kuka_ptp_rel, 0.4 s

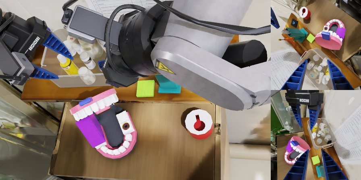R joints -92 -61 50 -102 80 -58 76, 450 39 253, 32 71 -63, 95 -26 20, 29. L joints -110 70 -83 -70 -51 -84 22, 458 166 209, 6 -41 -91, -64 69 -35, 49. Camera 151 -195 717, 42 31 -85, 14 -95 -28

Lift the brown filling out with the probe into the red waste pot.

R: PTP_REL {A1 -7.90, A2 1.72, A3 0.52, A4 4.68, A5 4.59, A6 -9.12, A7 18.43}
R: GRIP(30.1)
L: PTP_REL {A1 -2.91, A2 0.41, A3 -4.92, A4 -0.65, A5 2.65, A6 1.59, A7 0.98}
L: GRIP(50.1)
